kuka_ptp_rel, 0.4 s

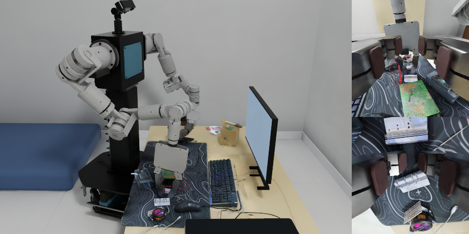R joints 127 -111 -76 -71 152 -110 82, 400 -324 12, -11 -2 -99, 99 -2 -10, 34. L joints -101 -65 148 -101 -110 29 90, 375 -120 258, 8 -99 -8, -100 -7 -4, 44. Camera 940 -1678 962, -32 88 -34, 94 34 0

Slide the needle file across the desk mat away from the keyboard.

R: PTP_REL {A1 -1.51, A2 -0.45, A3 0.29, A4 -2.40, A5 -0.46, A6 -0.33, A7 0.81}
R: GRIP(34.4)
L: GRIP(45.1)
